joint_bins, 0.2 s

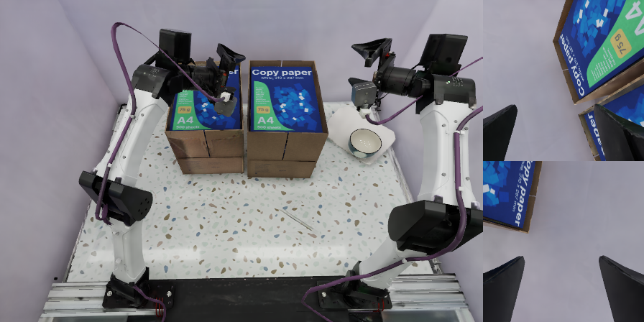R joints -13 101 118 -49 -60 -117, 475 -271 418, 60 75 -27, 20 19 96, 87. L joints -20 120 140 -51 46 104, 487 19 384, 31 -88 -36, -26 28 -92, 87. Camera -80 -1 851, 54 1 -84, 0 -100 -2

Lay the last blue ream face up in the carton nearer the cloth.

128 129 120 119 129 133 255 128 126 123 131 128 127 254
